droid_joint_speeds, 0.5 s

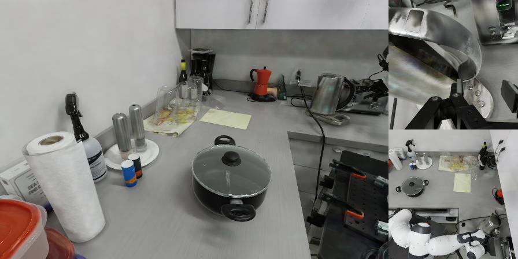R joints -113 47 39 -100 43 166 118, 176 -758 161, 57 -45 -69, -81 -44 -38, 52. Camera 255 647 491, 56 -68 -47, -77 -64 1

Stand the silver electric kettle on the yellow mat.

[0.22, 0.19, -0.13, 0.26, -0.03, 0.00, 0.06, 0.41]
